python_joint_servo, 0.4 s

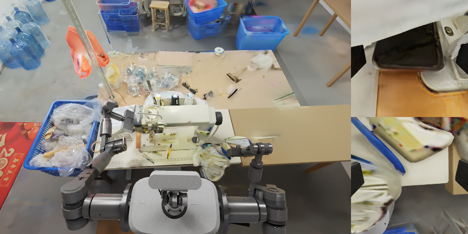R joints 120 -71 -82 -114 23 130 1, 392 -422 80, 25 2 -97, 2 -100 -2, 94. L joints -138 -94 72 -44 -35 99 96, 620 256 49, -2 -78 -62, -100 1 1, 94. Camera -85 3 1316, 54 0 -84, 2 -100 1
right.servo_j([2.088, -1.241, -1.430, -1.992, 0.396, 2.277, 0.018])
right.gripper.move(0.094)
left.servo_j([-2.405, -1.636, 1.257, -0.776, -0.616, 1.722, 1.676])
left.gripper.move(0.094)

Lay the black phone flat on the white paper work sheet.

left.servo_j([-2.401, -1.662, 1.268, -0.775, -0.609, 1.705, 1.670])
